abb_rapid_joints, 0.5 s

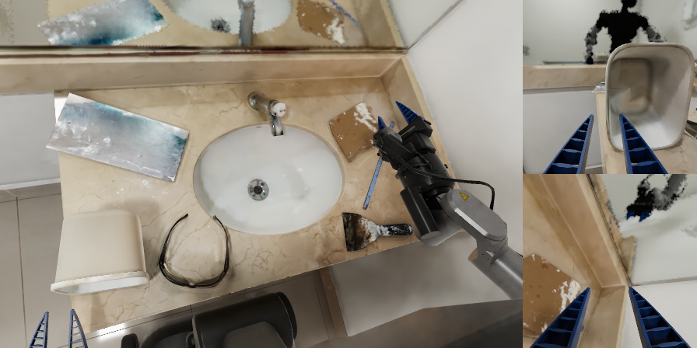R joints 15 -53 15 -114 44 31 -68, 428 -389 154, 94 -13 -31, 25 -35 90, 49. L joints 35 34 -25 -66 22 -80 84, 151 334 83, 99 -15 9, -15 -99 2, 33. Camera 178 177 718, 24 -34 -91, -22 -93 29
T_ROB_R: MoveAbsJ [14.5,-53.4,14.9,-114.1,44.0,31.3,-68.1], vmax, fine, tool0;
T_ROB_R: g_MoveTo 49.3;
T_ROB_L: MoveAbsJ [34.9,33.6,-25.0,-65.7,21.8,-79.9,84.4], vmax, fine, tool0;
T_ROB_L: g_MoveTo 32.7;

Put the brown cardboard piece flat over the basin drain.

T_ROB_R: MoveAbsJ [4.6,-47.6,24.3,-113.1,29.0,53.9,-89.7], vmax, fine, tool0;
T_ROB_R: g_MoveTo 50.4;
T_ROB_L: g_MoveTo 33.8;
